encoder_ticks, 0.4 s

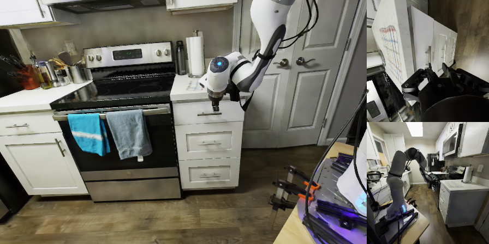R joints -1 24 -6 -121 -88 157 32, 637 -107 -45, 45 -49 -75, -53 53 -66, 39. Camera 59 607 321, 69 -58 -44, -67 -74 -7
2036,2323,1983,666,1041,3838,2414,39

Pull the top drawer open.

2042,2380,1973,726,948,3851,2490,39
